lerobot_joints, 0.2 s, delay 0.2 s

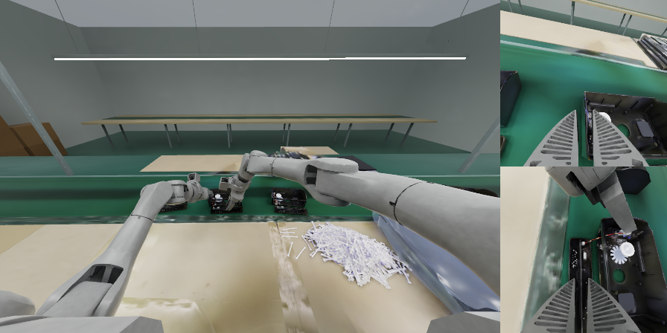R joints 4 -1 -87 -48 19 -32 49, 489 147 25, 18 39 -90, 97 5 22, 18. L joints 54 25 3 -98 -52 60 22, 568 269 55, 77 -10 -64, 2 -98 18, 24. Base. Camera -122 25 595, 89 0 -46, -1 -100 0
{"right_j1.pos": 3.6, "right_j2.pos": -0.7, "right_j3.pos": -87.5, "right_j4.pos": -47.8, "right_j5.pos": 19.0, "right_j6.pos": -32.0, "right_j7.pos": 49.5, "right_grip.pos": 15, "left_j1.pos": 53.6, "left_j2.pos": 24.7, "left_j3.pos": 2.6, "left_j4.pos": -98.3, "left_j5.pos": -52.4, "left_j6.pos": 59.8, "left_j7.pos": 21.9, "left_grip.pos": 20, "forward.pos": 0.0, "left.pos": 0.0, "turn_left.pos": 0.0}

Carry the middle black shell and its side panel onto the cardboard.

{"right_j1.pos": 3.5, "right_j2.pos": -0.9, "right_j3.pos": -87.5, "right_j4.pos": -47.9, "right_j5.pos": 18.9, "right_j6.pos": -32.0, "right_j7.pos": 49.3, "right_grip.pos": 14, "left_j1.pos": 53.6, "left_j2.pos": 24.7, "left_j3.pos": 2.6, "left_j4.pos": -98.3, "left_j5.pos": -52.4, "left_j6.pos": 59.7, "left_j7.pos": 21.9, "left_grip.pos": 20, "forward.pos": -0.3, "left.pos": 0.0, "turn_left.pos": 0.0}
